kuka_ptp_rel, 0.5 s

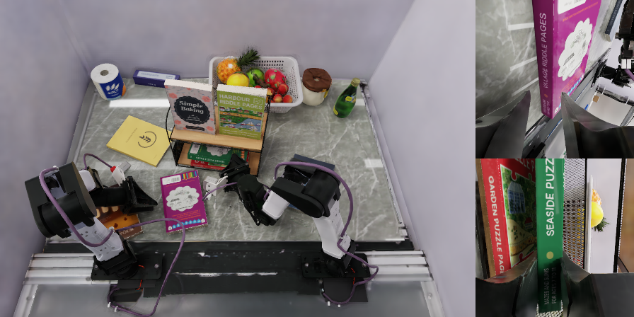R joints 54 119 35 71 22 -76, 336 -3 71, 84 51 -20, 26 -4 97, 21. L joints 28 94 33 -39 56 16, 193 262 37, 31 -78 -55, 12 -54 83, 37. Camera -185 2 969, 51 -2 -86, -1 -100 2

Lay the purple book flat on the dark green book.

R: PTP_REL {A1 0.00, A2 0.13, A3 -0.02, A4 0.17, A5 -0.01, A6 -0.02}
R: GRIP(0.0)
L: GRIP(37.6)
